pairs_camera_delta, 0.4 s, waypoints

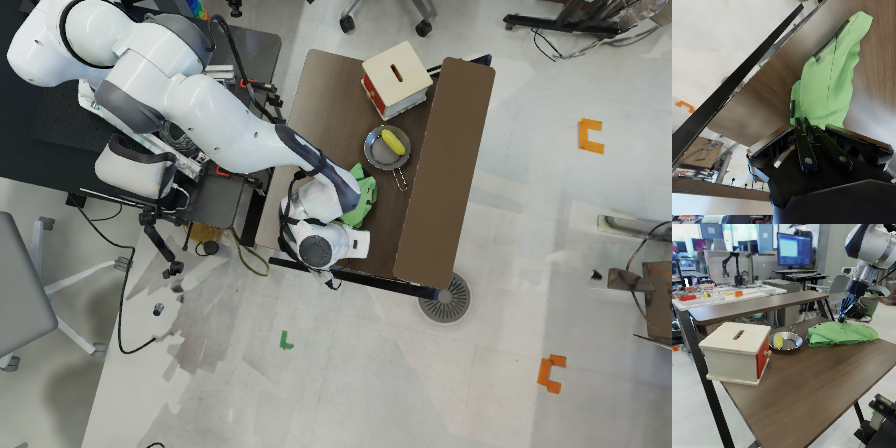R 30 16 1245, 21 -11 97, -60 -80 4, 9. Camera 1297, -1 -15 -99

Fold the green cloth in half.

position x=+13 y=+14 z=+7 rotation rx=-3.3 ry=-1.5 rz=+1.1 grip=-9
